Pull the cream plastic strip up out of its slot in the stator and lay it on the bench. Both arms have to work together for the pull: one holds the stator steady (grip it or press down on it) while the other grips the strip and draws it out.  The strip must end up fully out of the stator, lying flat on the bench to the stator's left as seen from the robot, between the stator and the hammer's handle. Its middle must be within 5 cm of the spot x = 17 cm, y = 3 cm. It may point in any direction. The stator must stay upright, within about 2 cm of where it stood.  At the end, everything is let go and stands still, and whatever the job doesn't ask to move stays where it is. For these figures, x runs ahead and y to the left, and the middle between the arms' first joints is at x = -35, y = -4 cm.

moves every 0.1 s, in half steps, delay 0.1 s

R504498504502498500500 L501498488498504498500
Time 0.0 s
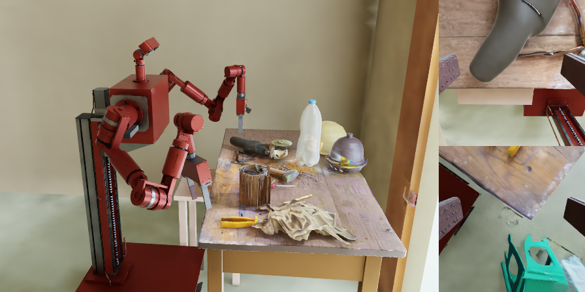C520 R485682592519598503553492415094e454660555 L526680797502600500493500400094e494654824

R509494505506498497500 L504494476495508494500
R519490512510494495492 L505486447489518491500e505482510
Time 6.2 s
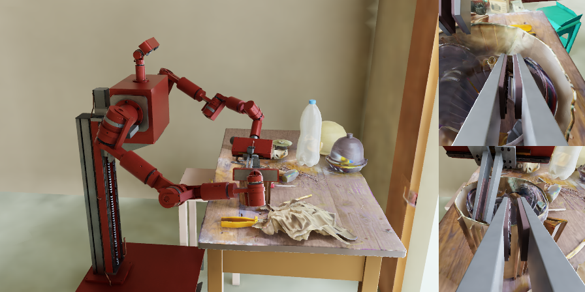C520 R537675644509533594600498492005e467668583 L527682648481556419403500523004e497632761

R500504500
R500504500
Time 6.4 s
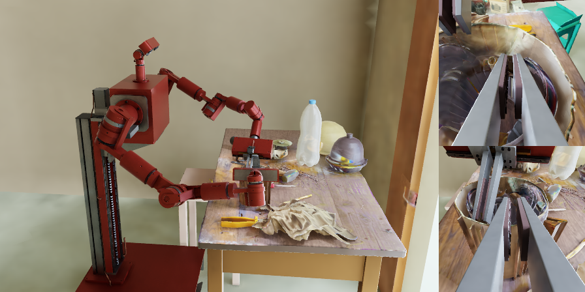C520 R537675644509533594600498492005e467668583 L527682648481556419403500522004e498632761

R500504500
R500506500
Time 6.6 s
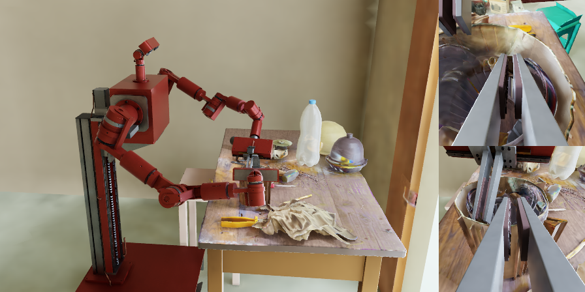C520 R537675644509533594600498492005e467668583 L527682648481556419403500523004e498632761

R500504500
R500504498
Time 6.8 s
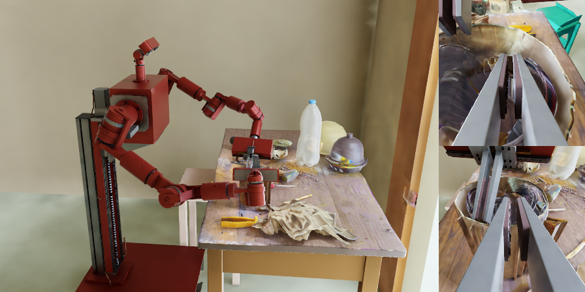C520 R537675644509533594600498492005e467668583 L527682648481556419403500523004e498631761

R500504500
R500504500
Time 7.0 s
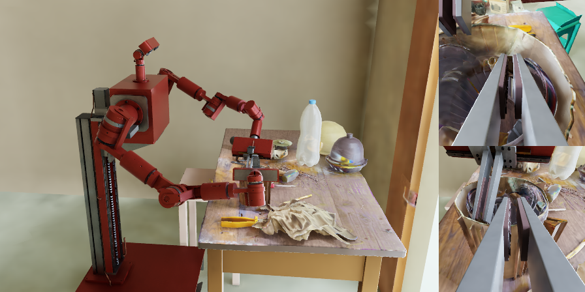C520 R537675644509533594600498492005e467668583 L527682648481556419403500523004e498631761

R500504500 L500490500
R500504500 L500480500
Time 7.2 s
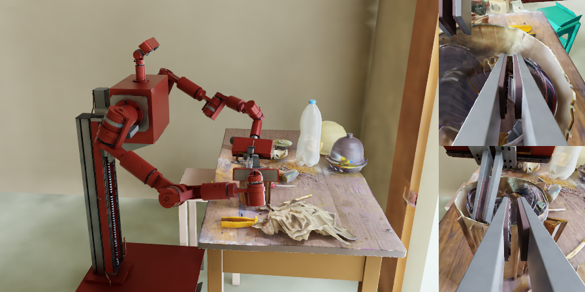C520 R537675644509533594600498492005e467668583 L527681648481556419403500523004e498631761

R500504500 L500462500
R500504500 L500450500
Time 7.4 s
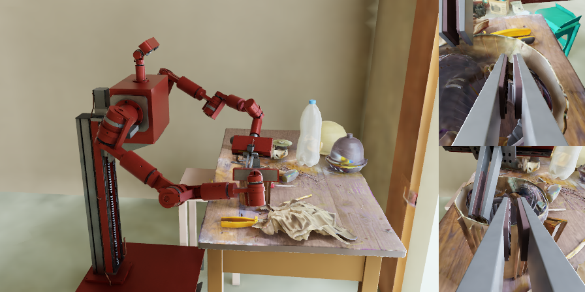C520 R537675644509533594600498492005e467668583 L527679648481556419403500523004e498629761

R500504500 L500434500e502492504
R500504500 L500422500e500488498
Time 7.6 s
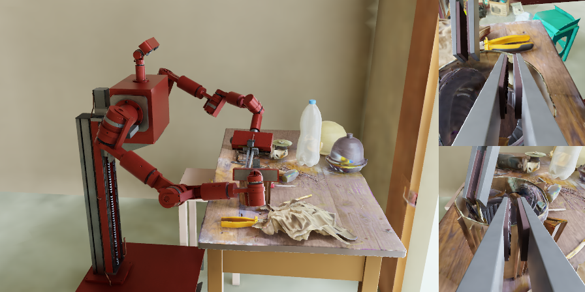C520 R537675644509533594600498492005e467668583 L527673648481556419403500523002e499627762

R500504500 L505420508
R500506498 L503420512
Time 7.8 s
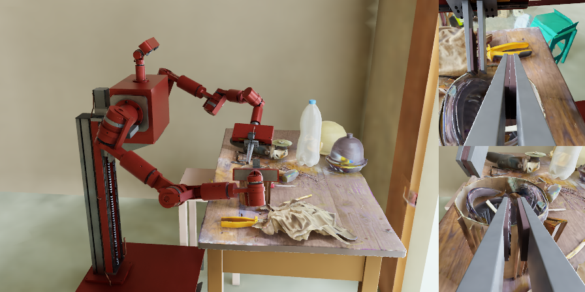C520 R537675644509533594600498492005e467668583 L527665648481556419403499523000e499626762

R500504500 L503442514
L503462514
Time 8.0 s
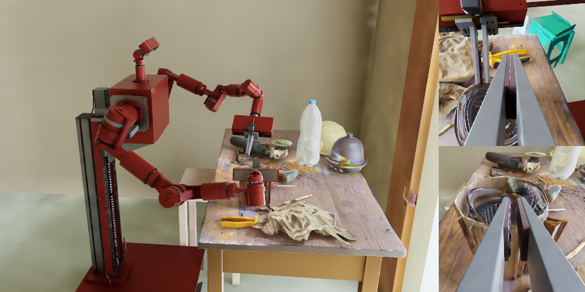C520 R537675644509533594600498492005e467668583 L527657649481556419403500523000e499622763

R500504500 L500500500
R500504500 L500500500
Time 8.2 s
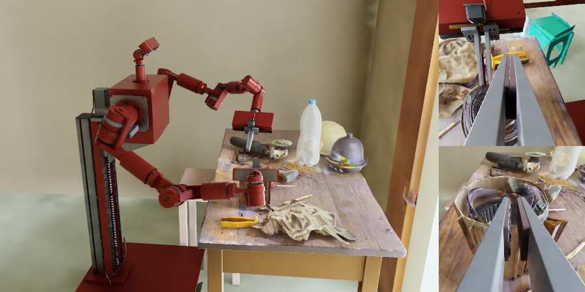C520 R537675644509533594600498492005e467668583 L528654650481556419403500523000e500621764

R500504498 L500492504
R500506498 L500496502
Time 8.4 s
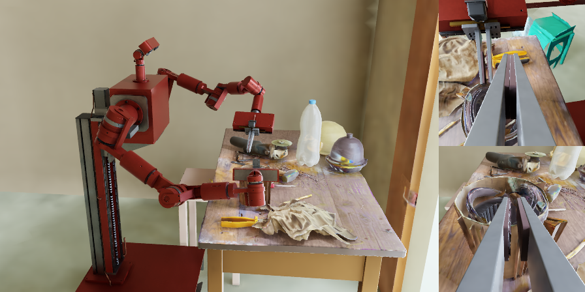C520 R537675644509533594600498492005e467668583 L528654650481556419403500523000e500621764

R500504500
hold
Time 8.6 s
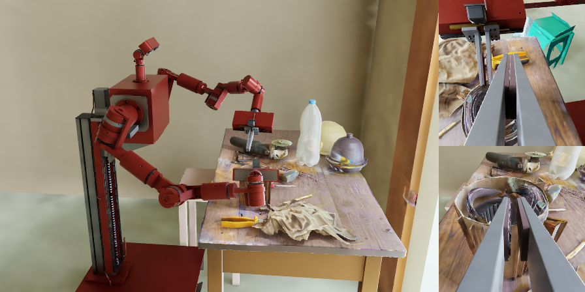C520 R537675644509533594600498492005e467668583 L527654650481556419403500523000e500620764

R500496500 L500500500500500500519
R500486500 L500500500500500500519
R500472498 L500500500500500500529
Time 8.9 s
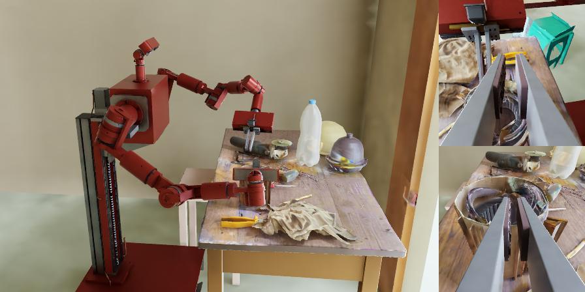C520 R537675644509533594600499491005e467668583 L527654650481556419403500523014e500620764

R500462498 L500500500500500500519
R498464482 L500500500500500500525
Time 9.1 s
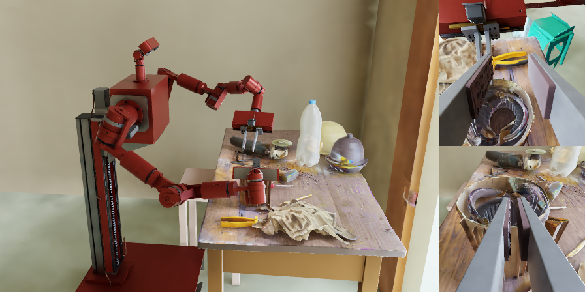C520 R536673644508534594600500491005e468668582 L527654650481556419403500523035e500620764

R497470468 L500500500500500500518e497512494
R499478470 L500500500500500500525e497514494
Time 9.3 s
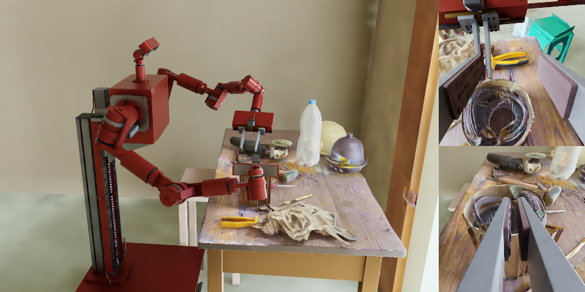C520 R536669642508534594600500492005e468666581 L528653650481556419403500523053e500621764

R500486478 L500502500500500500519
R499494488 L500500500500500500506
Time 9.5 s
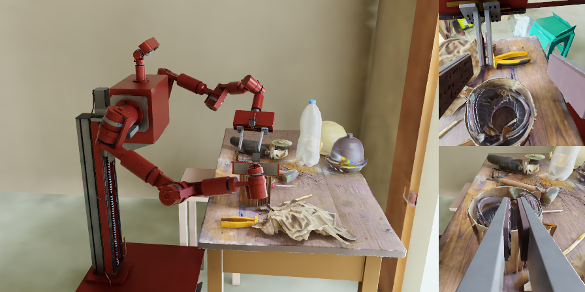C520 R536668639508534594600500492005e469665580 L528653651482556419403500523072e500622764

R500498496
hold
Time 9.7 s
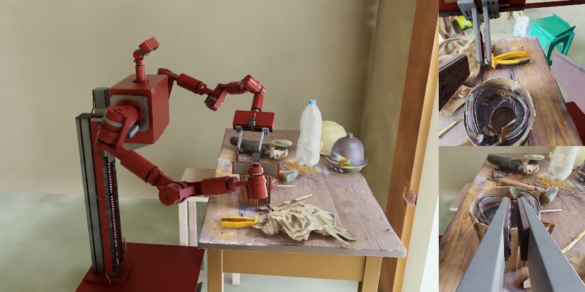C520 R536667638508534594600500492005e469664579 L528653651481556419403500523076e500622764

hold
hold
